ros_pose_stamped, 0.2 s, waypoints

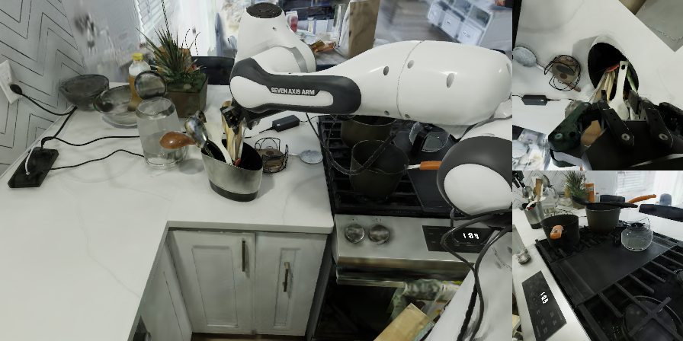R 663 31 270, 32 -6 -95, 12 99 -2, 37. Camera 30 471 762, 61 -47 -64, -61 -79 0
pose: {position: {x: 0.6626, y: 0.0305, z: 0.2695}, orientation: {x: 0.060, y: 0.984, z: -0.021, w: 0.164}}
gripper: {position: 0.0371}

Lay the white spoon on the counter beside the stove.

pose: {position: {x: 0.7112, y: 0.0578, z: 0.2363}, orientation: {x: 0.039, y: 0.984, z: -0.014, w: 0.174}}
gripper: {position: 0.0366}
